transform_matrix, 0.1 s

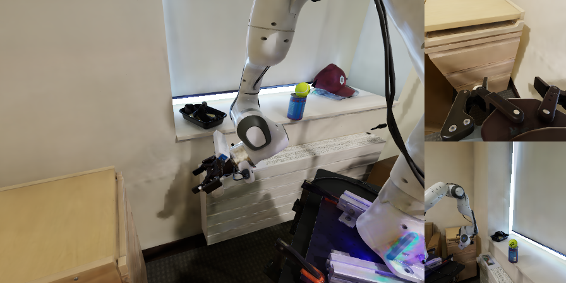R 535 -3 -18, 69 49 -53, 58 -81 1, 90. Camera 160 458 484, 47 -73 -50, -84 -54 0
matrix: 0.432 0.580 0.691 0.535 0.316 -0.814 0.487 -0.003 0.845 0.008 -0.535 -0.018; gripper: 0.090

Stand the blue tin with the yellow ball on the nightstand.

matrix: 0.421 0.521 0.742 0.496 0.290 -0.853 0.434 -0.043 0.859 0.032 -0.511 0.008
